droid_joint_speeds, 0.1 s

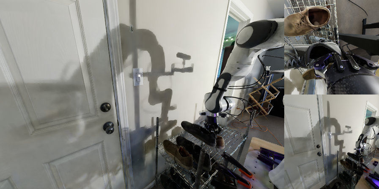R joints -43 33 5 -140 -19 158 -93, 309 -236 -48, -23 8 -97, -93 27 24, 23. Camera 142 553 476, 79 -55 -26, -57 -82 -4

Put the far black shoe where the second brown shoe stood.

[0.14, 0.53, -0.13, 0.28, -0.02, 0.26, 0.05, 1.00]
